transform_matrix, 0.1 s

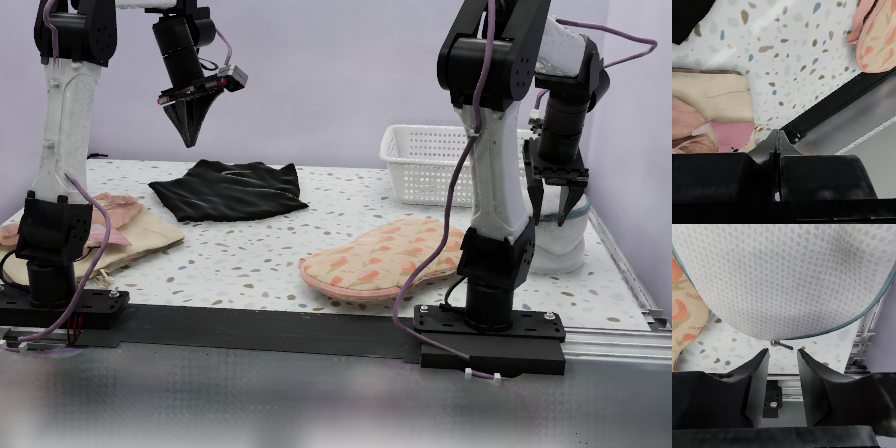R 196 -407 110, 32 3 -95, 1 -100 -2, 34. L 290 173 188, -14 -32 -94, -47 -81 35, 0. Camera -948 -181 547, 92 8 -37, 9 -100 1
right matrix: 0.947 0.013 0.322 0.196 0.005 -1.000 0.026 -0.407 0.322 -0.023 -0.946 0.110; gripper: 0.034
left matrix: 0.874 -0.466 -0.136 0.290 -0.484 -0.814 -0.320 0.173 0.038 0.346 -0.937 0.188; gripper: 0.000

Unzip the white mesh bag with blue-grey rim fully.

right matrix: 0.942 0.003 0.336 0.200 0.001 -1.000 0.005 -0.411 0.336 -0.004 -0.942 0.116; gripper: 0.035
